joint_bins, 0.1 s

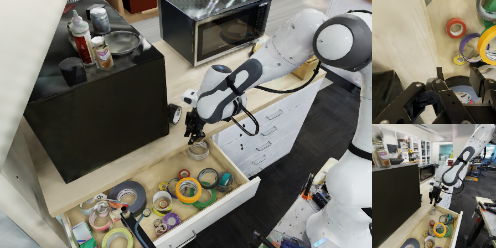R joints -35 31 34 -128 2 163 -73, 579 43 73, 15 28 -95, -90 43 -2, 36. Camera 85 558 935, 48 -48 -74, -71 -71 0

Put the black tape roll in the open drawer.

118 138 134 146 127 111 106 148
